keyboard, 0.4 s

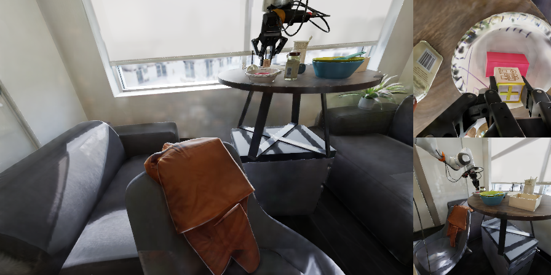R 241 67 758, 0 97 25, -100 2 -6, 30. Camera 144, -3 47 88, 100 6 0

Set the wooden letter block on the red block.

> x30
